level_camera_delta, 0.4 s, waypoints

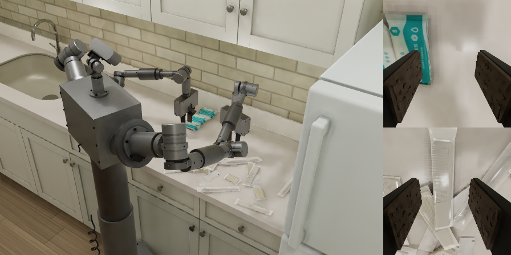R 197 1194 1628, -1 100 0, 67 1 -74, 42. L -27 1214 1822, 0 100 1, -57 0 -82, 47. Camera 1275, 0 56 83, 100 0 0

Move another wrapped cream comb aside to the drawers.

R500536505500500500499 L497504499500500500499
